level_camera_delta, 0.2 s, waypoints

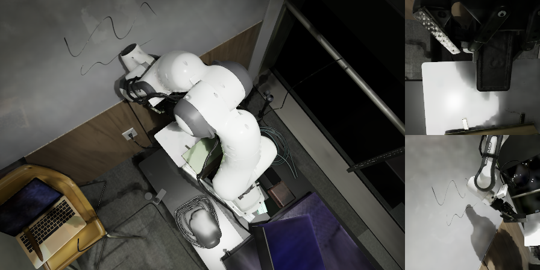R -143 1171 490, 36 88 -31, 77 -10 63, 49. Camera 1308, 0 95 30, 100 0 0

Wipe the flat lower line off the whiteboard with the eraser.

R500481530525493504459
